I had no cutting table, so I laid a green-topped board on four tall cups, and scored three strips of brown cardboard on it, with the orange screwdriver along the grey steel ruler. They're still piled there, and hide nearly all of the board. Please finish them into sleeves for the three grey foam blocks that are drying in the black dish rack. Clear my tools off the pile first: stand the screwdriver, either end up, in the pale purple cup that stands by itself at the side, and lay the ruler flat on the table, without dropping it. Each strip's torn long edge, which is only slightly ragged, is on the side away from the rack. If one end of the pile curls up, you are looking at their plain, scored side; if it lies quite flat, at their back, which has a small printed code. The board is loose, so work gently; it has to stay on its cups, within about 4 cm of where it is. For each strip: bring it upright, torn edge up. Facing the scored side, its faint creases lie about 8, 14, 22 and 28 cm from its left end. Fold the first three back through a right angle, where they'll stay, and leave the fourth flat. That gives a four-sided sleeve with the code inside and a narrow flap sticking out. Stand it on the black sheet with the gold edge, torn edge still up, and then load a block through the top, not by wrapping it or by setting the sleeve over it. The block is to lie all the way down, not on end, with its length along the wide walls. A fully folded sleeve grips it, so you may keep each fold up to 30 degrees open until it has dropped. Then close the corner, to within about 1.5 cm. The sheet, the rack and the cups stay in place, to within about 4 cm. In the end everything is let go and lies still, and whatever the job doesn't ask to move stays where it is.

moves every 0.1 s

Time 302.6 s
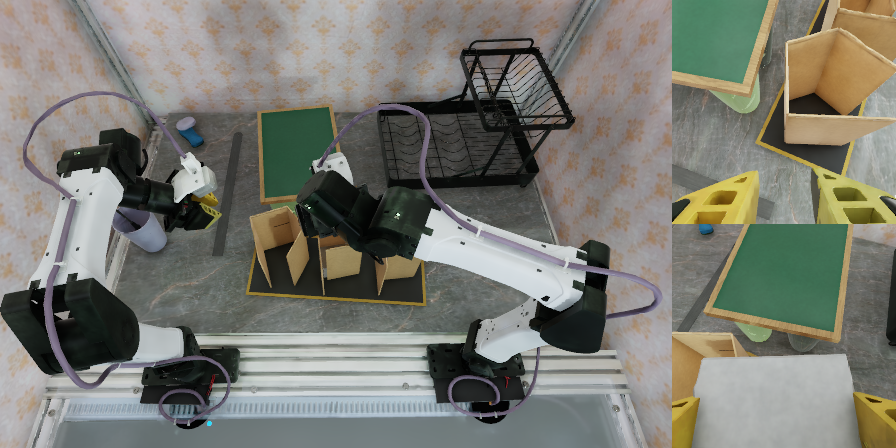C561 R495647344472567568593503535078 L442658347567571521532498405030

R493497485503509496500
R483496481503508496500
R492499483503506495500
R495499485503507494500
R495497485503507494500
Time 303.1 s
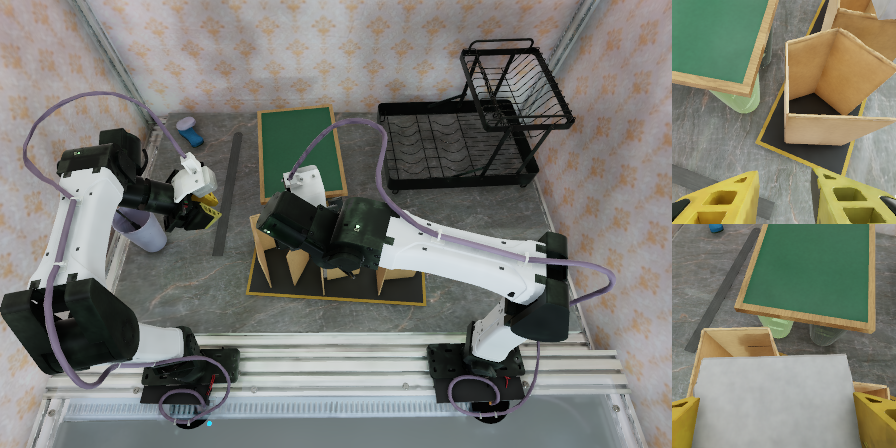C561 R483647338474568569595504532078 L442658347567571521532498405030

R488495484504507495500
R493498484503506494500
R501504489503506493500
R507506493504506493500
R508506494505505493500
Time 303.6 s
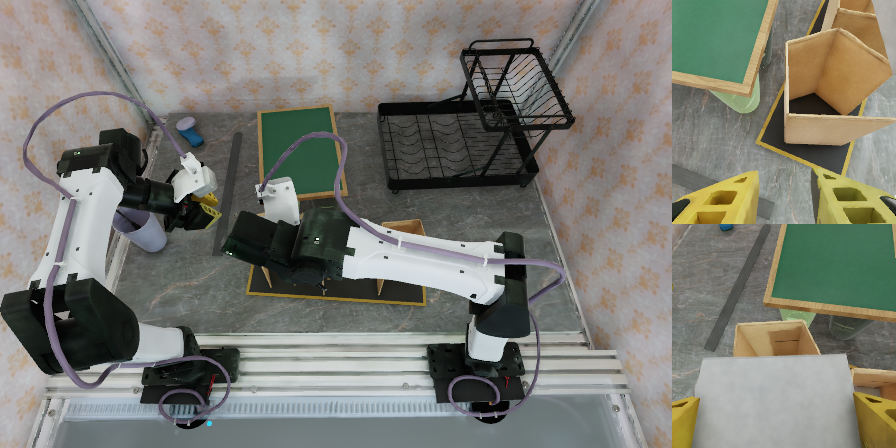C561 R474649333475568569595505529078 L442658347567571521532498405030

R507505494505504494500
R507502495505503494500
R508500496505503494500
R508498497505503495500
R508499497505503495500
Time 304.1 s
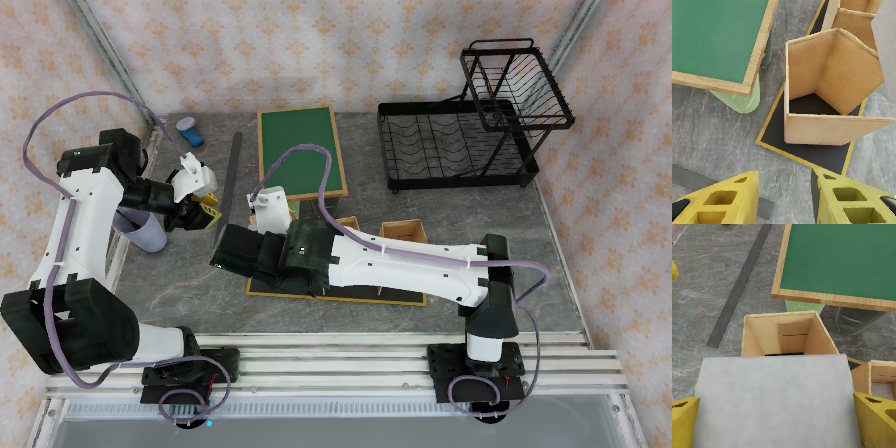C561 R471652331476568569596505528078 L442658347567571521532498405030

R509500497505503494500
R509499497505503494500
R511497498505502494500
R514495499505502494500
R515494500505502494500
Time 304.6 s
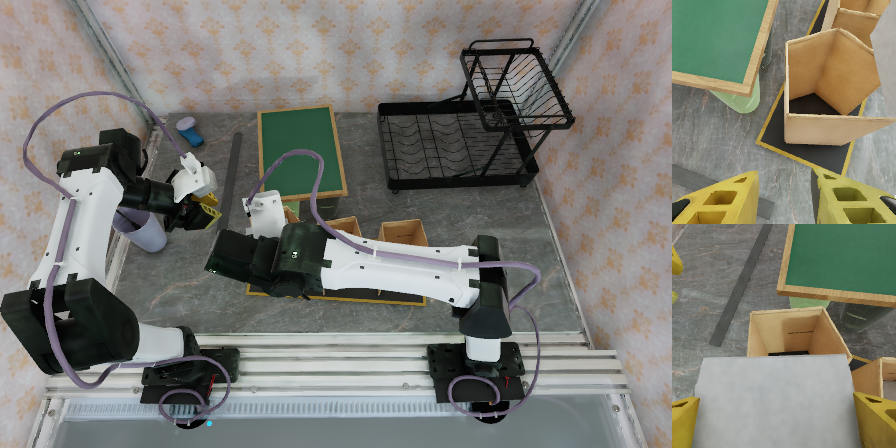C561 R469654330476568569596505528078 L442658347567571521532498405030

R515494500505502494500
R515494500505502494500
R514495500504502495500
R512495500503502496500
R509496500502501498500
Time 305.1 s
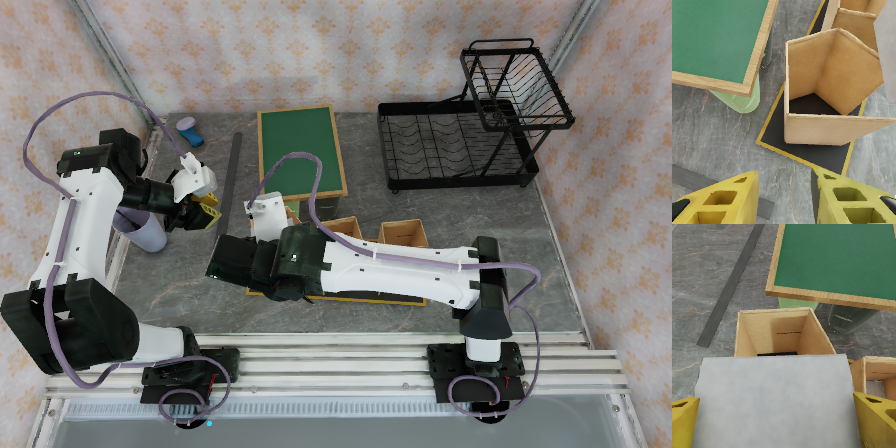C561 R472654330481567572596499527078 L442658347567571521532498405030

R506496500
R503496500
R502496499
R501497499
R501497499
R501497499
R501498499
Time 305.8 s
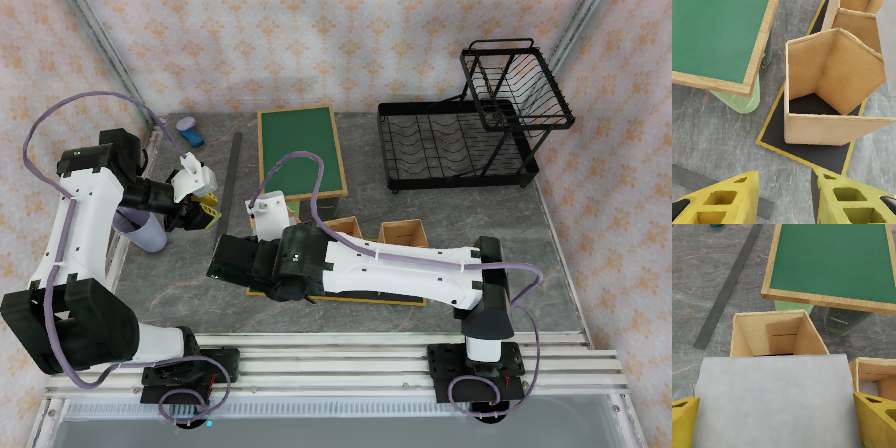C561 R472652330481566572597499526078 L442658347567571521532498405030

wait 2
R500503500
R500503500
R500503500
R500503500
R500503500
R500503500
R500502500
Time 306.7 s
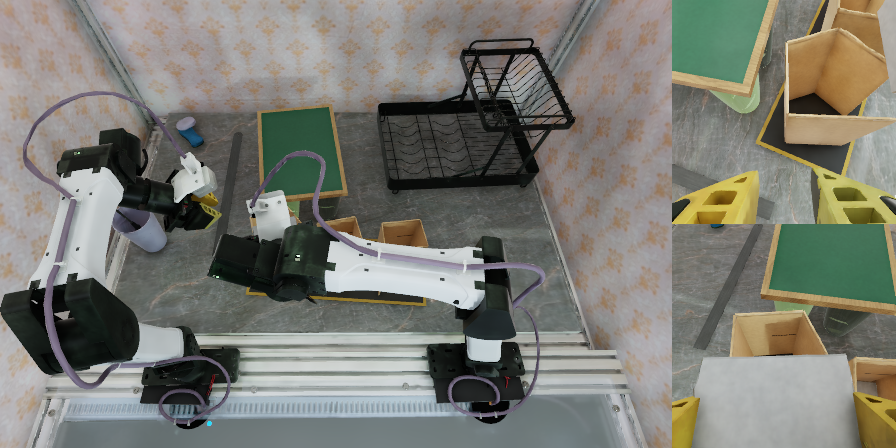C561 R473652330481566572596499526078 L442658347567571521532498405030

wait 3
R496501509
R492501518
R487501525
R483501531
R481501524
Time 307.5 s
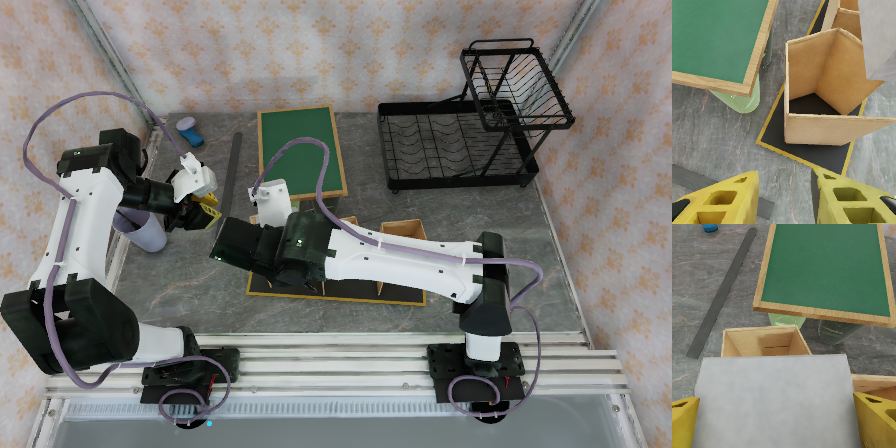C561 R473651336483566573597498525078 L442658347567571521532498405030

R479505520
R478507517499497501500
R478506519499497502500
R481509517
R483511512
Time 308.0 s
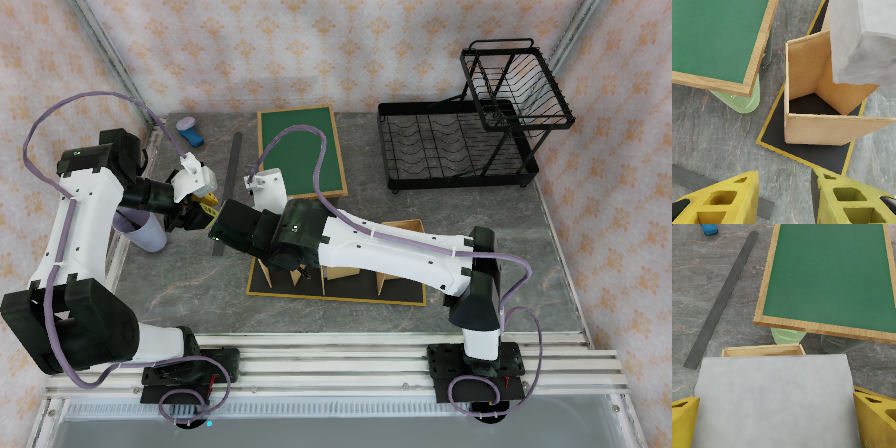C561 R471652341482567572596497526078 L442658347567571521532498405030

R483512509
R485516506
R487520506
R489523506
R489520506
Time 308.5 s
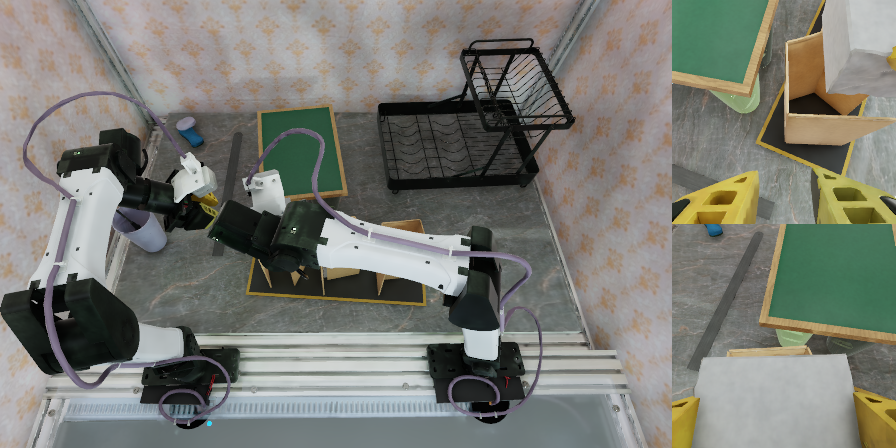C561 R470654342481566572596498527078 L442658347567571521532498405030

R490515506
R490511506
R490510506
R491511506
R491511506
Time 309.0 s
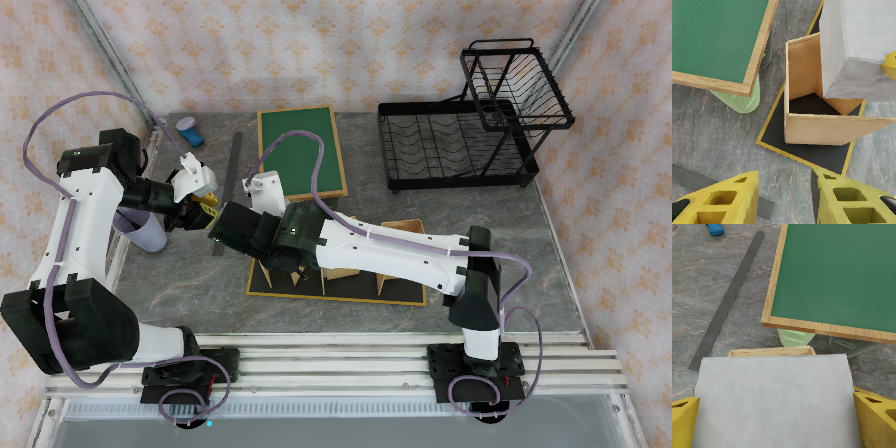C561 R469655342480566572596499527078 L442658347567571521532498405030

R492511505
R494510503
R496506500
hold
hold
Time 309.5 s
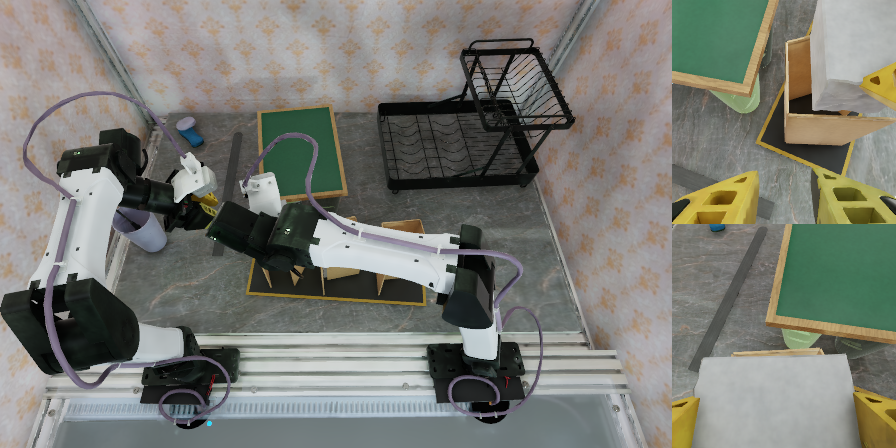C561 R467658343480567572596499528078 L442658347567571521532498405030

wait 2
R500500503
R500502505
R500503508
R500503507
R500503504
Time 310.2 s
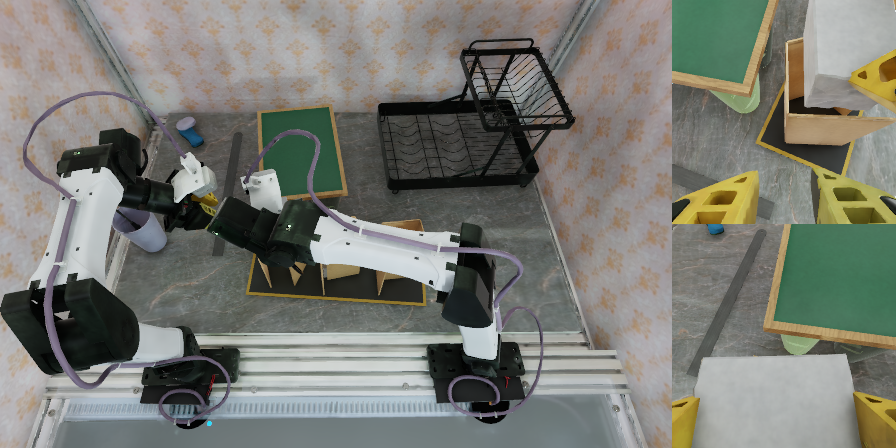C561 R467658345480566572596500528078 L442658347567571521532498405030

R499503502
R499503501
R499503500
R500503500
hold
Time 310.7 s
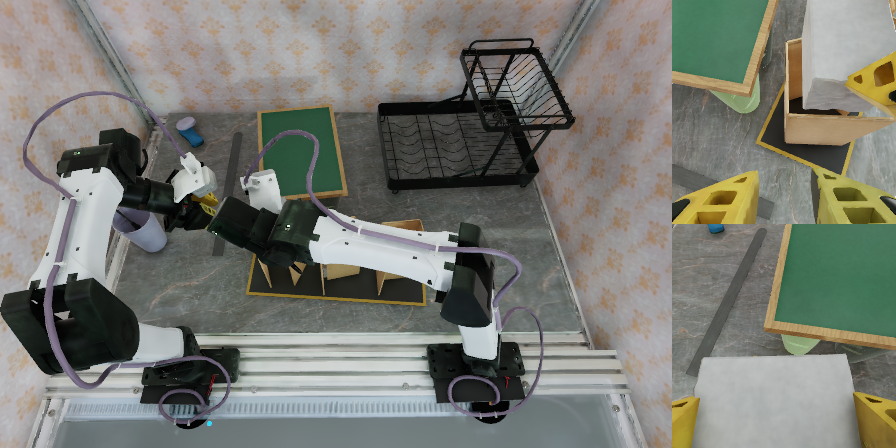C561 R467659345480567572596499528078 L442658347567571521532498405030

hold
hold
hold
R500503500
R500508500
R500512500
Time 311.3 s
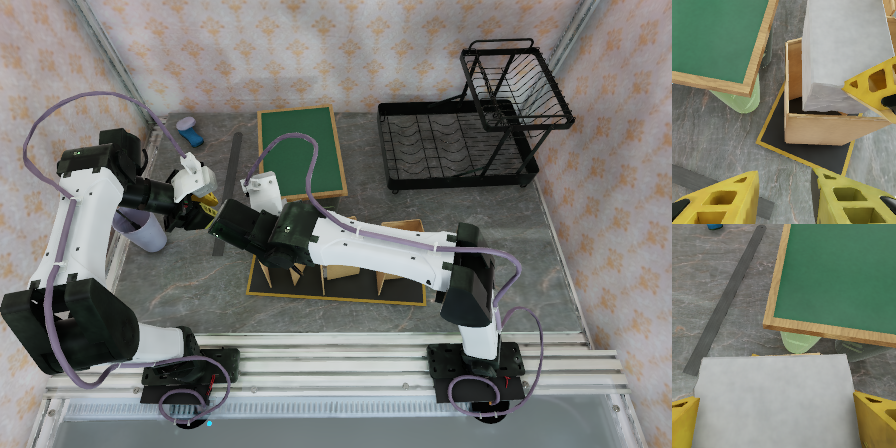C561 R467661345480567571596498528078 L442658347567571521532498405030

R500512501
R499506501
R498503501
R498502501
R499504500
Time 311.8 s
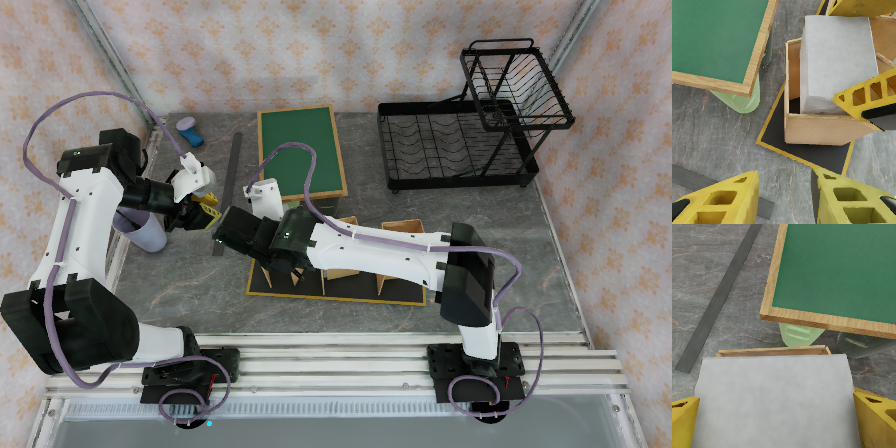C561 R467666345481567571596498528078 L442658347567571521532498405030

R500505500
R500503500
R499503500
hold
R499497501
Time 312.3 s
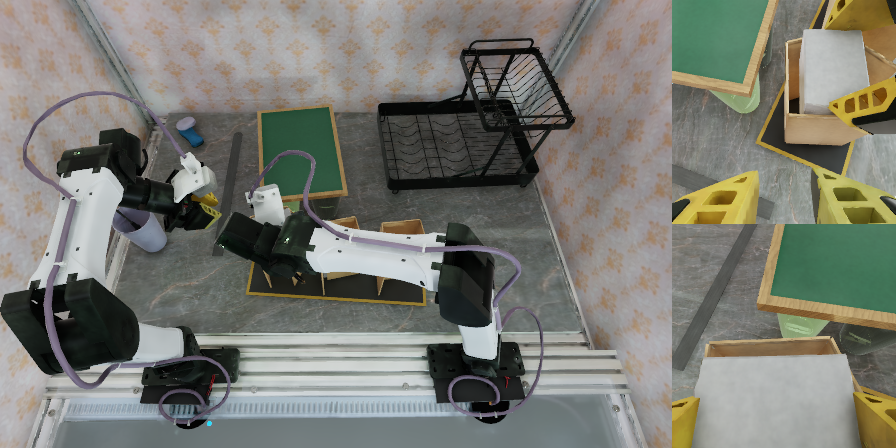C561 R467670345481567571596498528078 L442658347567571521532498405030

R499495500
R500495500
R500495500
R500495500
R501495500
R501495500
R501495500
R501495500
R501495500
R501496500
R501496500
R501496500
R500495500
R500496500
R500496500
R500496500
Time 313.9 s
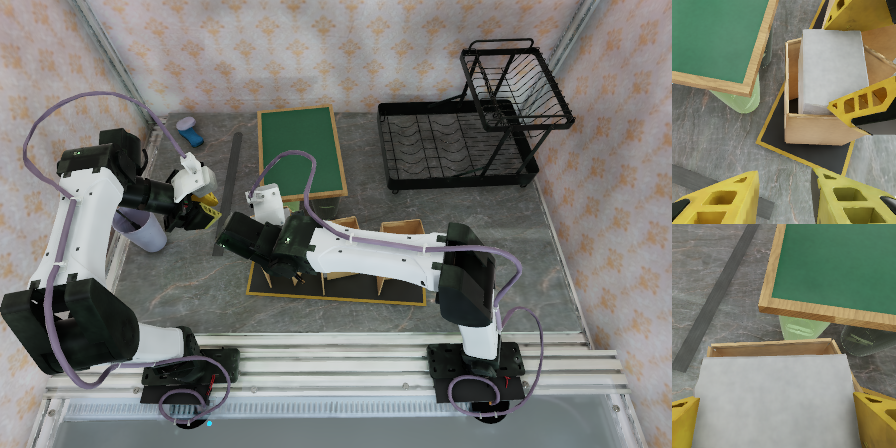C561 R467669345480567572596499528078 L442658347567571521532498405030

R500497500
hold
hold
hold
R500500500500500500518
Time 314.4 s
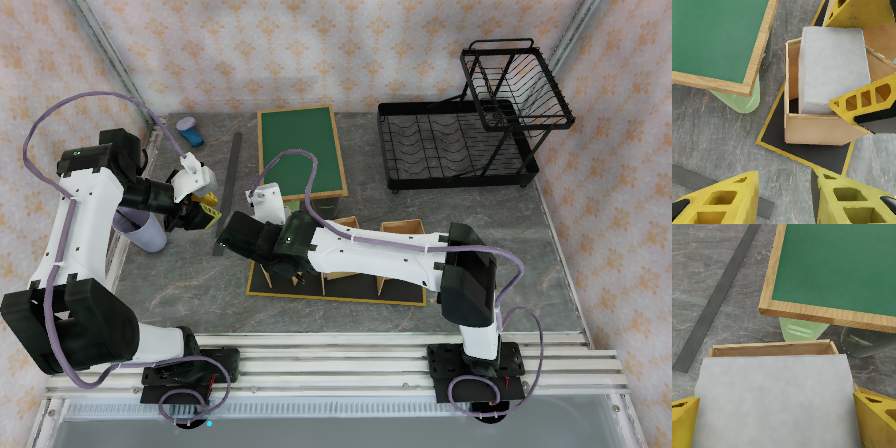C561 R467669345480567572596499528081 L442658347567571521532498405030

R500500500500500500518
R500500500500500500511
hold
hold
hold
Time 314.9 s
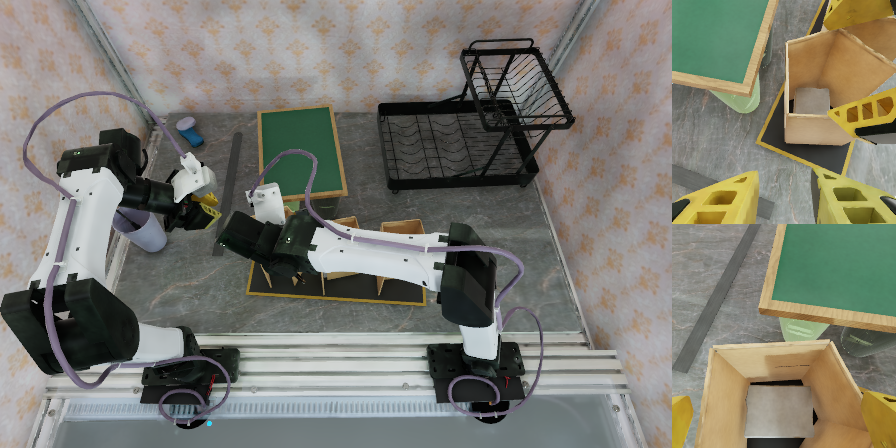C561 R467669345480567572596499528095 L442658347567571521532498405030

R500490500
R500481500
R501476501500497499500
R504475503500493499500
R510484505499485497495
R513490507499479496495
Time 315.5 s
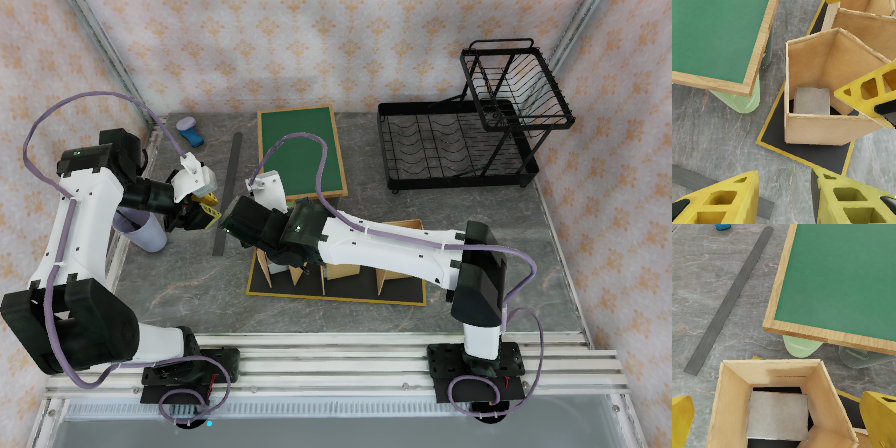C561 R469661347474567570594500535092 L442658347567571521532498405030

R511497507499474497494
R504500507500471498494
R499501505500469499494
R496500504500468500494
R496498504500467500494
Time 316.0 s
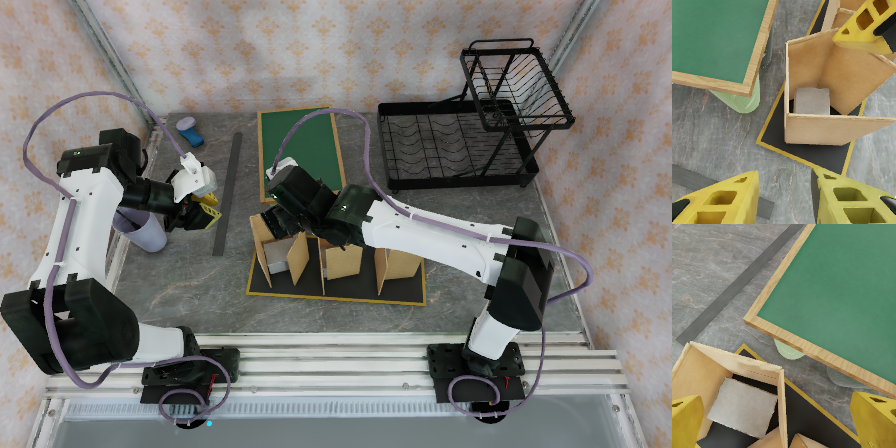C561 R476661352458569558580497561081 L442658347567571521532498405030

R496497503500466501494
R497497502500466501494 L510500495500494501500
R498498500499466501494 L520501489500487500500
R498498498499465501494 L528502483500481500500
R499498497499465501494 L530501485500478500500
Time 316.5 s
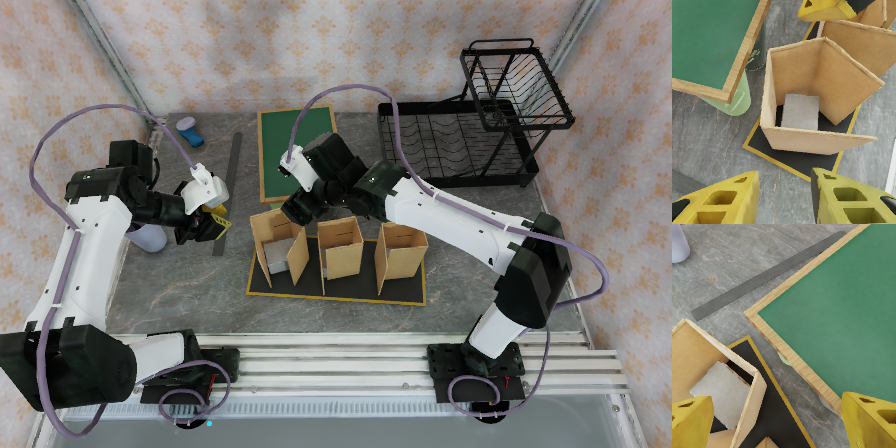C561 R481660358442570541555497583071 L448658340565571527540499408030

R500497496499465501494 L526501492500474499500
R500497496498465501494 L524503498499472499500
R499498497497465500494 L523504500499469499500
R500505497496464499494 L523502501500468499500
R502514496494464497494 L521501502502466499500
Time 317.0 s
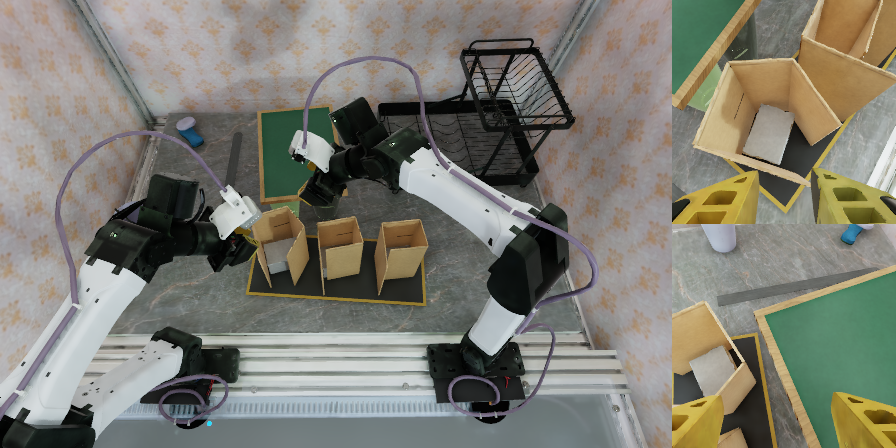C561 R484655363430569521523493597060 L462660331556573538558498419030

R504516493493464496494 L519500504503465498500
R505514491492466497494 L517499507504465498500
R505513489492470497494 L513497510505466497500
R505514486491474498494 L509495512505468497500
R503514484490481498494 L503495515505474497500
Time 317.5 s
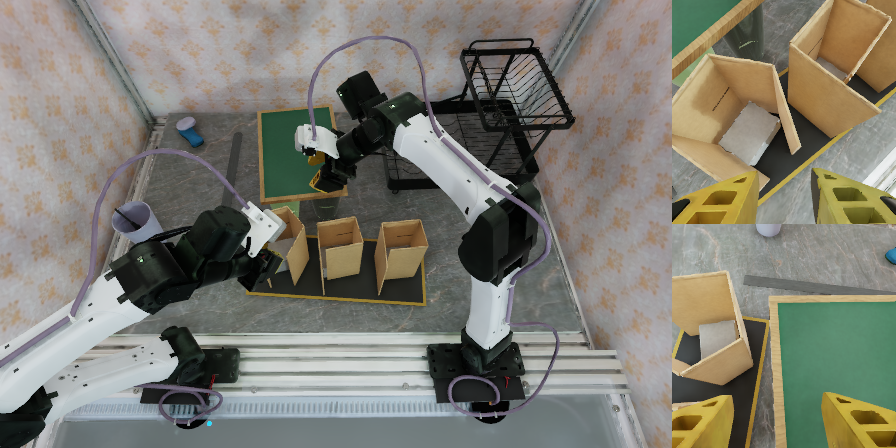C561 R487655366430571500491491599049 L471662325543575551576500435030

R502515485490483498494 L503495515505478497500
R501514487490486498494 L505492512506482496500
R501513490490487499494 L508490509507485496500
R502514491489488499494 L510489508507487496500
R502513491489489499494 L509488508506487496500
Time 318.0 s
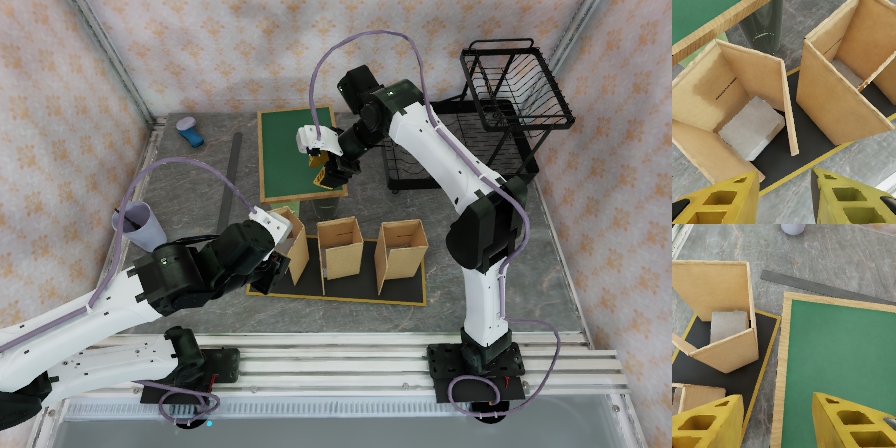C561 R488655366432572491477491597038 L473664325534575556585501447030

R502513491489490498494 L509487508506487496500
R501513489489490498500 L509486507506488496500
R500513489489492499500 L505488507506490497500
R500514488488494499500 L502490508505492498500
R499514488488496499500 L499490508505493498500
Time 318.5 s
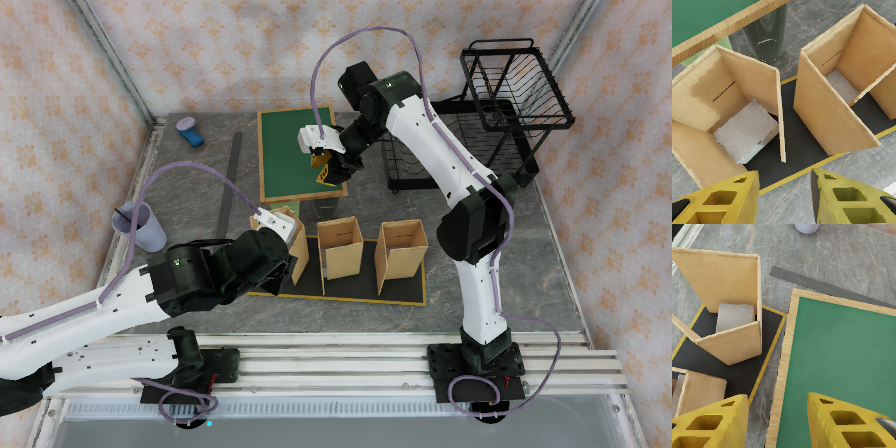C561 R490655366433573486470491595034 L475663325532574560588500453030

R498513490488497499500 L500491508505494499500
R497513491489498499500 L500491507505495499500
R497512492490499499500 L501491506505496499500
R499507493493499500500 L501493505504497499500
R499502495496500500500 L501495504503498500500
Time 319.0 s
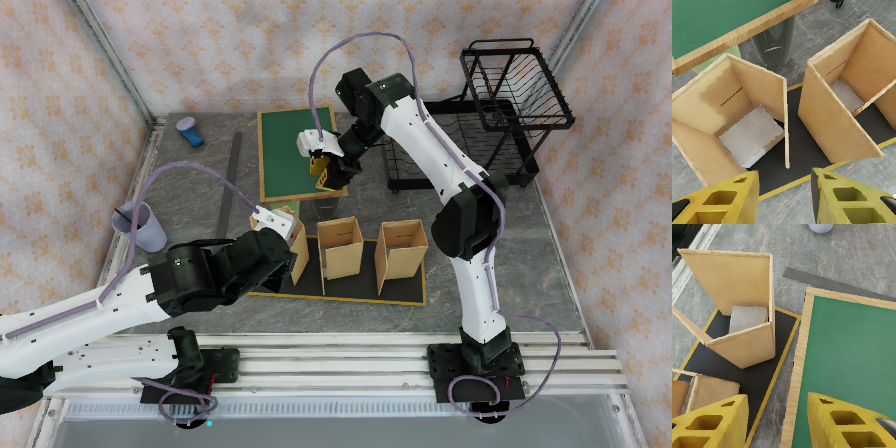C561 R489658364434572478468499595034 L475661326530571563590501457030

R500500497 L501497503
L501498502
hold
hold
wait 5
R486502495 L503502504
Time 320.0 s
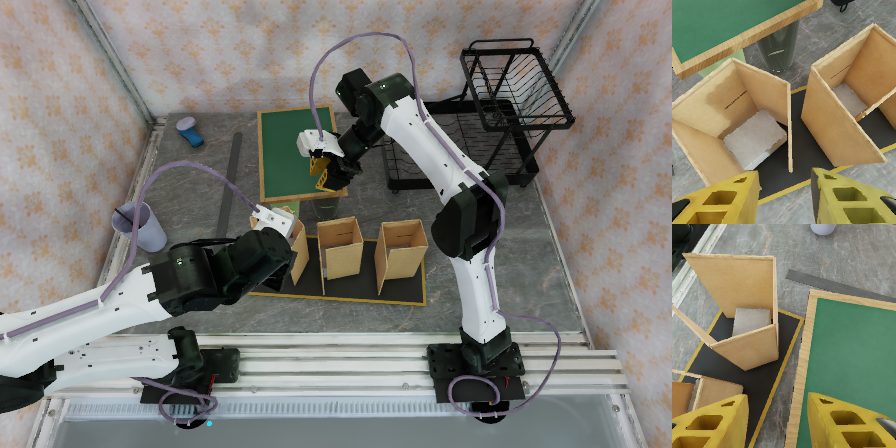C561 R489658364434572477468501595034 L475661327529571565591502458030

R472504489500500501500 L505504508
R471504490 L506505508
R463503488 L506509509
R460500491503501503500 L507511510
R466500496503501503500 L506511508
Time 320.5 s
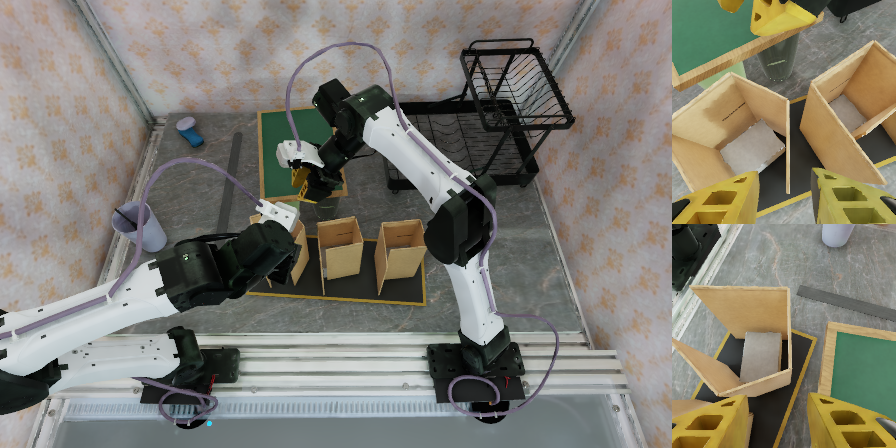C561 R478659356434570474467504594034 L477661330529569566591501459030

R463504496503501503500 L506514508498503501500
R462507497503502503500 L506516508498503501500
R466505500504502503500 L504517507498503502500
R472510501505502503500 L504523505497503503500
R480517506505502502500 L504525503497503503500
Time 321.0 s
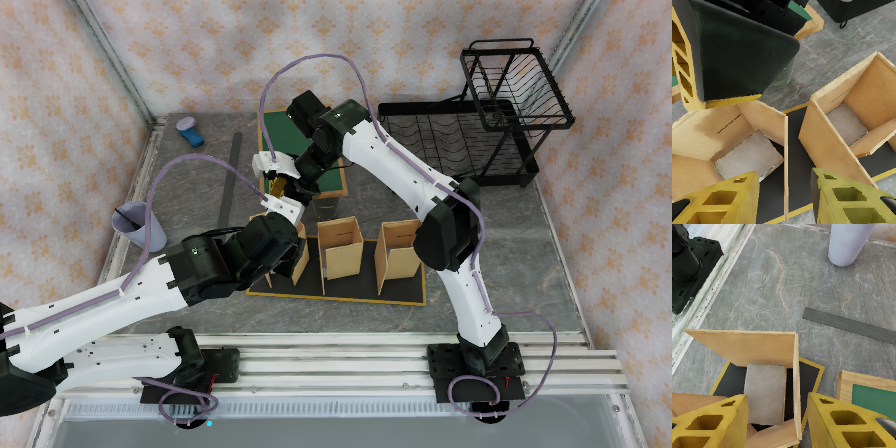C561 R468663352433569472467506594034 L479662334530569566591500459030

R485521508505502501500 L503526503497503502500
R487517509507502502495 L502525503498502502500
R487513508507501503495 L501522502498502502500
R488510507507501503495 L502519501498502502500
R489503507508501503500 L501518501498502502500
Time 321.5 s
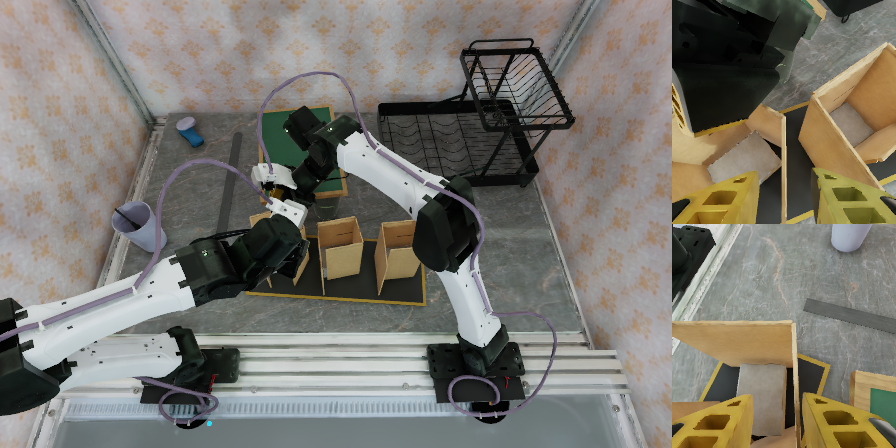C561 R466671352434569472468508594028 L480667335530569566591500459030

R490502507508501503500 L500519501498502502500
R491502506507500503500 L499520501497502503500
R491503506507500503500 L499520500497502503500
R492500506507500503500 L500518500497502503500
R492499505507500503500 L499517498497502502500
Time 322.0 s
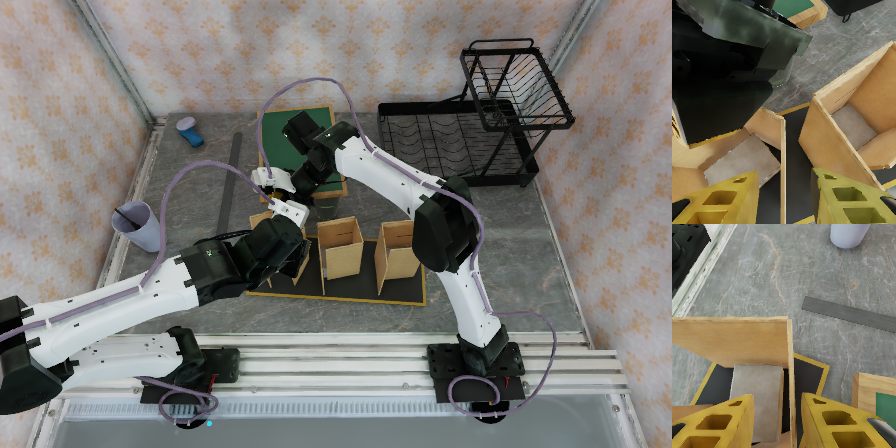C561 R465674352434569472468507594027 L480668336530569566591500459030

R493496505507500503500 L499515498497502502500
R493495505507500503500 L498515498497502503500
R493494505507500503500 L497514498497502503500
R494494505507500502500 L497514498497502503500
R495494504506500502500 L498513498498502503500
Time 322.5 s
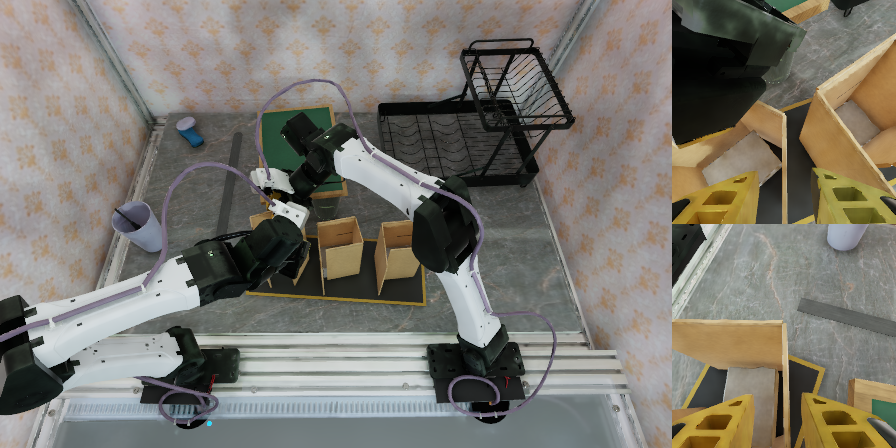C561 R464674353433569474468504595027 L480671336530570565591500458030

R497494503504501502500 L500508498
R499494503503501501500 L500503499
R500494502
R500492501
R500492500
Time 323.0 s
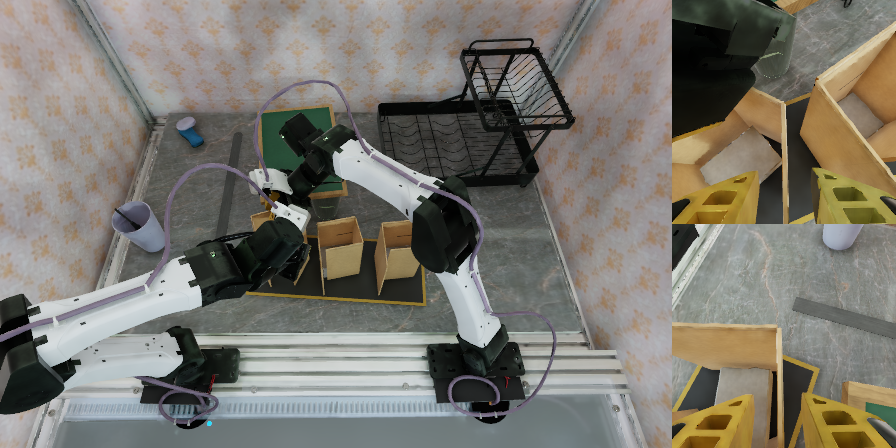C561 R463675354433570476468502595027 L480672335530571564590501457030

R500492500
R500492500
R500493499
R500495499
R500496500
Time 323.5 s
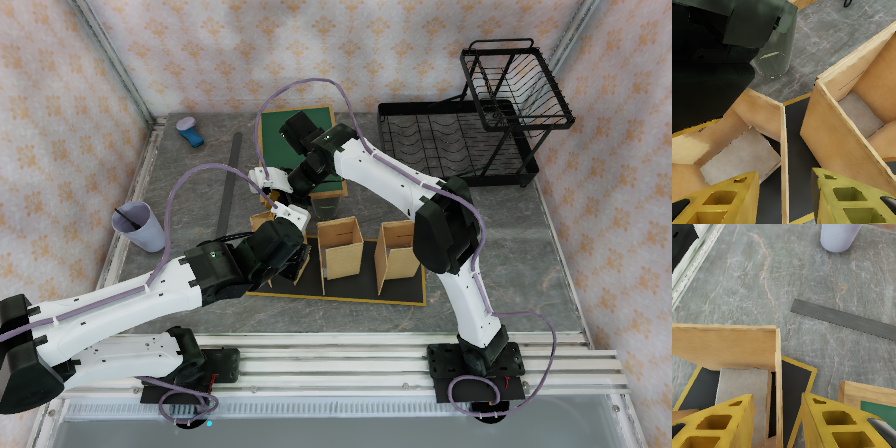C561 R463674354432570477469501595027 L480672335530571564590501457030

R500498500
hold
hold
hold
hold
R500501499499499500472 L500500500500500499470
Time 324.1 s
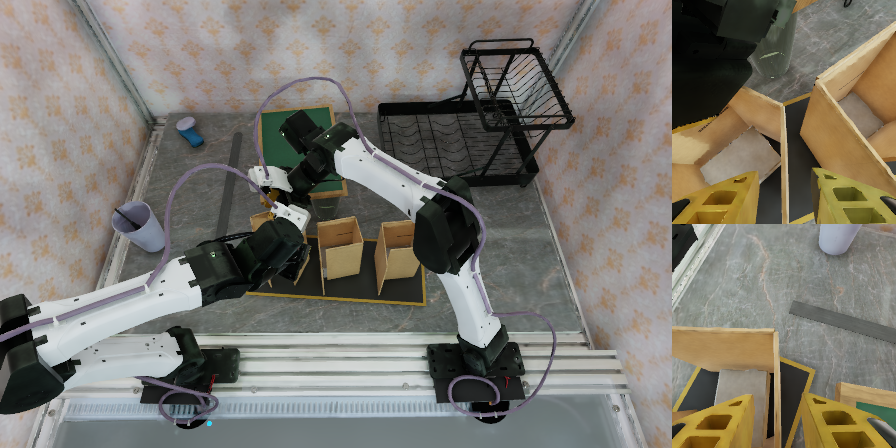C561 R463673354432570477469500595018 L480672335530571564590501457021

R500501499499499500472 L500500500500500499470
R501501499499499500491 L500499500500500499489
R500502499
R500502499
R500502499
R501496498 L502493496500508498498
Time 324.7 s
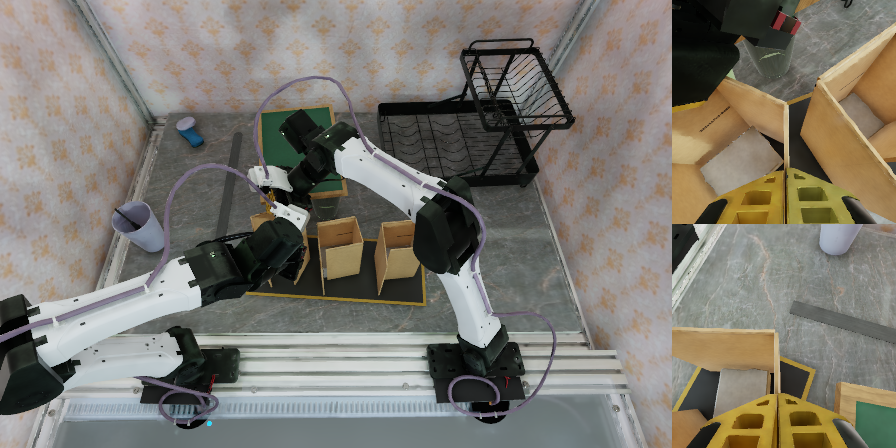C561 R463673354432570477468500595002 L480672335530571564590501456002

R502489497 L503486494501516497498
R501494496 L502487492502520497498
R500501496 L504491492502522498498
R500505494 L506494492502522499498
R501505493 L508493492502523499498
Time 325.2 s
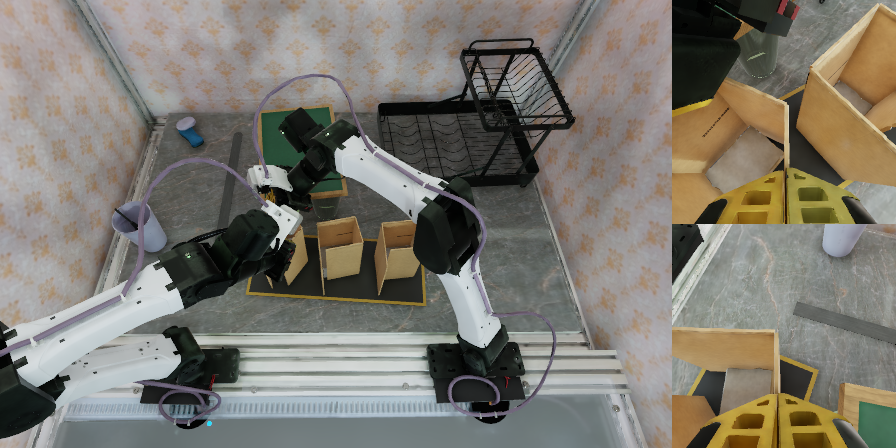C561 R464671352433570476468501595002 L477671334542571557581499442002

R501504494 L508493493503524498498
R500503497 L507493494504524498498
R499504499 L503497492502524500498
R499503499 L501501491500524501498
R499503499 L503501490500520501498
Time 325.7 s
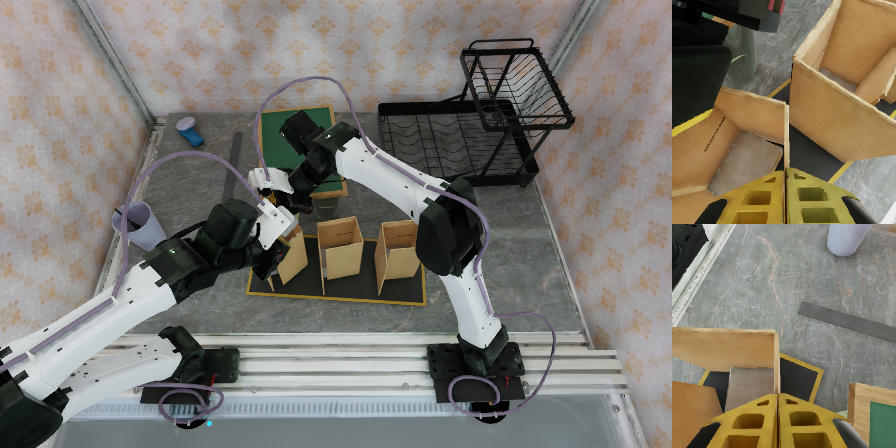C561 R464671351433570475467502594002 L475671334553571547568499426002

R499504500 L504499493500517501498
R499503500 L504496498500513501498
R498503501 L504494501500512501498
R499502502 L506493502500511501498
L506494502500509500498
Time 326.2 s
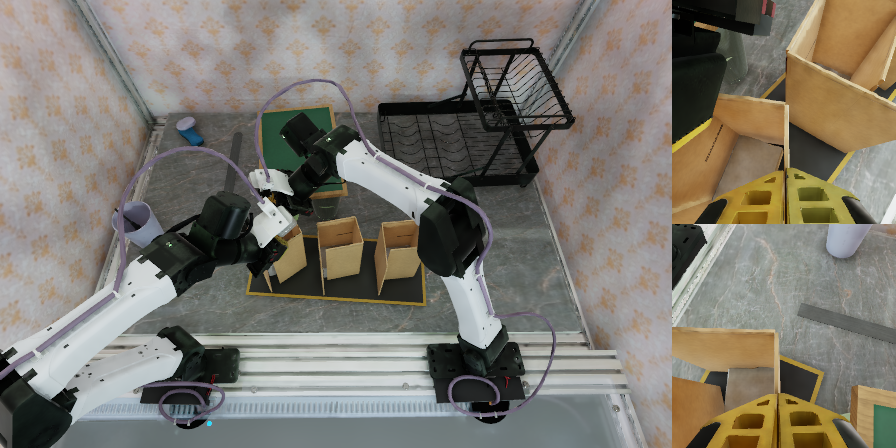C561 R464672351432569476468501595002 L474672334556571542560499420002

R501501501 L504497502500507499498
R501502500 L503499502500506499498
R501502500 L503501502500505499498
R501502500 L504500502500504499498
L504500501
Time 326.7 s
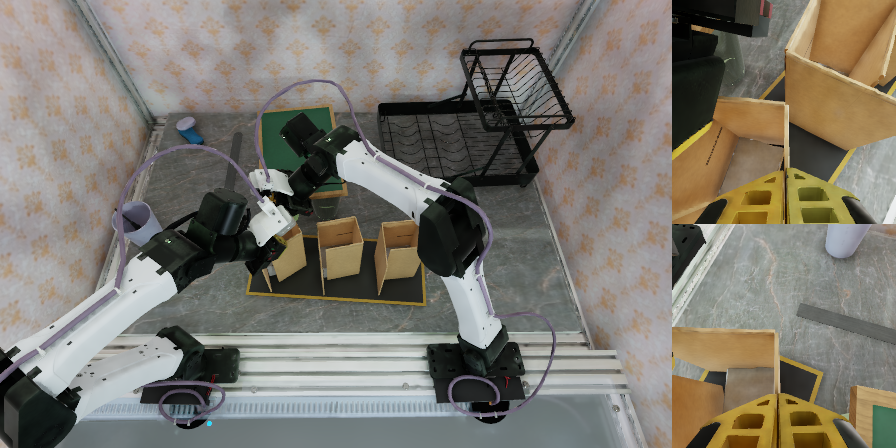C561 R464672351432569476468501595002 L474672335558571540557500418002

L504499501
L504499501
L504499501
L504499501
L504499501
L504499501
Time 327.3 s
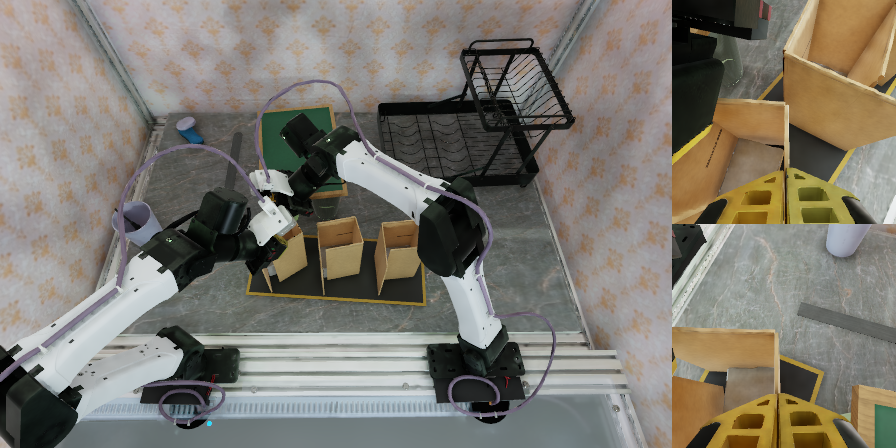C561 R464673351432569476468501595002 L474672335558571539556499417002

L503498501
L502498500
L502498500
L502498500
L501498500
L501498500
L501498499
L501498499
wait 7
R500501500 L497499501500504500498
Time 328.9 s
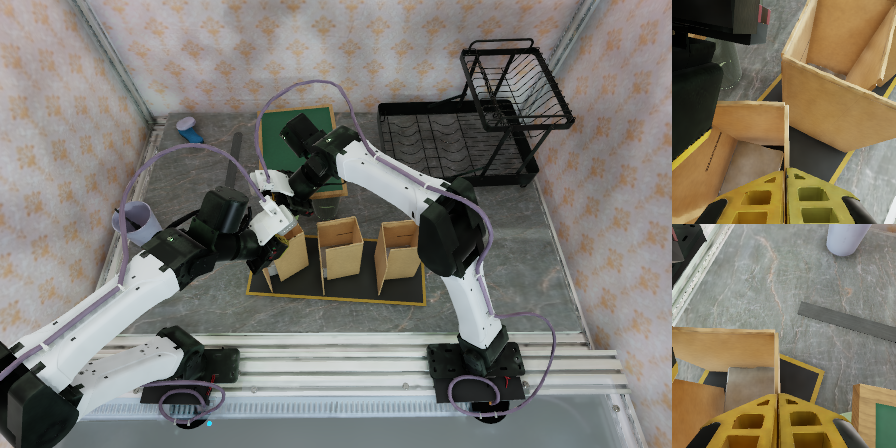C561 R464673351432569476468501595002 L475672335559571538555499417002

L494500501500509500498
R500502501 L492500501500513500498
R500502501 L492501501501515500498
R500502501 L494501501501511500498
R500502501 L494501501501511500498
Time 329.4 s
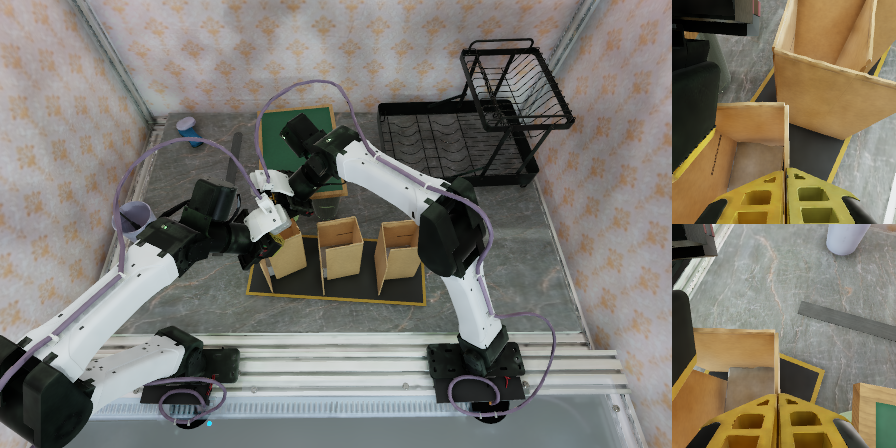C561 R464673351432570476468502595002 L473672336565571528542498409002

L492501500500512500498
L494501500500510500498
L496501499500506500498
L498501499
hold
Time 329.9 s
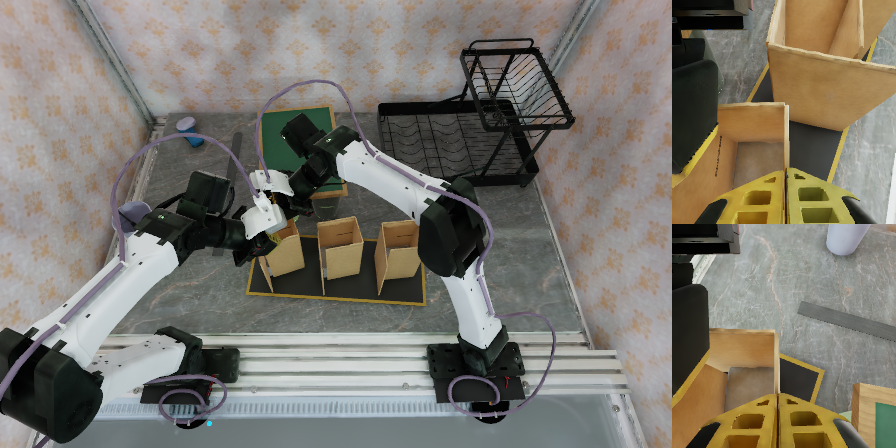C561 R464673351432570476468501595002 L471672336567571523533498406002

hold
hold
hold
hold
hold
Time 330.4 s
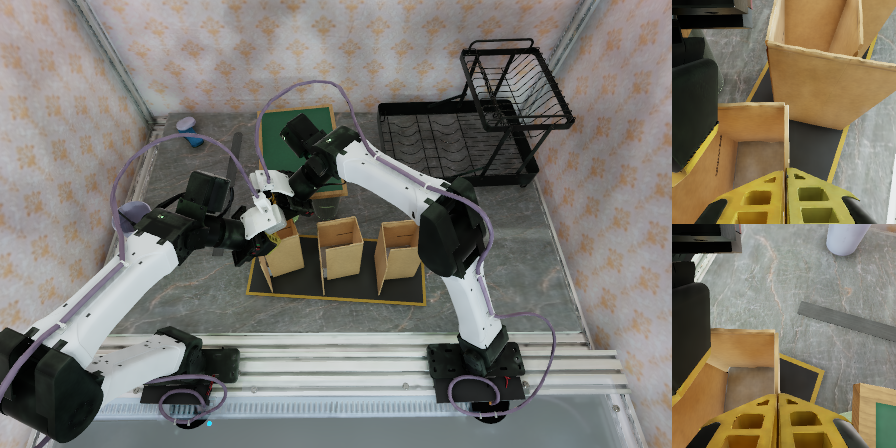C561 R464673351432570476468501595002 L471672336567571522533499406002

hold
R499501500500500500515 L500500499500500500516
R499501500500500500515 L500500499500500500516
R500501500500500500512 L500500499500500500511
L498503500
L498503500
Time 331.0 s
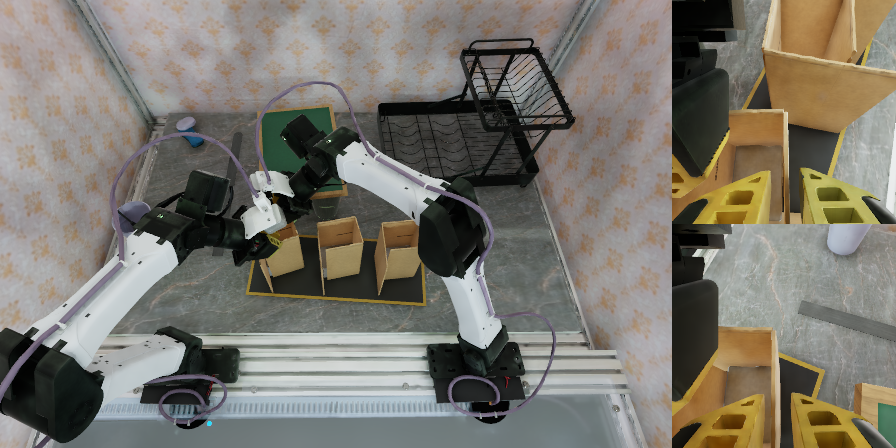C561 R464673351432570476468501595016 L472671336569570521532498405017

L498503500
R500491500 L497495500
R500483500 L496487500
R501475501 L496479500
R502470501 L496476499
R504473499 L494478496498499502500
R506479497497500497500 L493481494496499503500
